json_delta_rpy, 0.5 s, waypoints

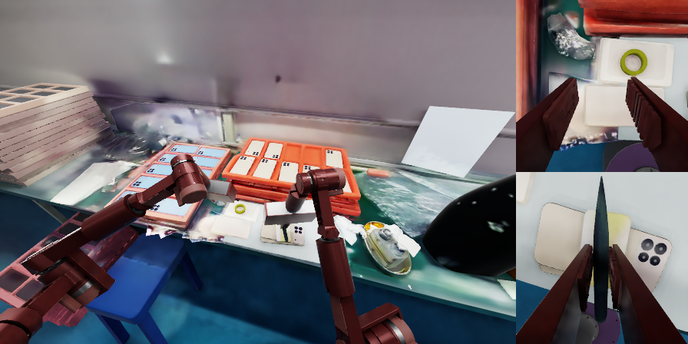R 593 -93 75, 26 4 -97, 9 -100 -1, 13. L 666 151 131, 42 -9 -90, -20 -98 0, 39. Base. Camera 219 0 646, 77 0 -64, 0 -100 0

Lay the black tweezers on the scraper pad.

{"right": {"position": {"x": 1.4, "y": -2.5, "z": -12.4}, "rotation": {"roll": 0.0, "pitch": -0.2, "yaw": -0.2}, "grip": 0.00}, "left": {"position": {"x": 0.0, "y": -0.2, "z": 0.0}, "grip": 0.44}}
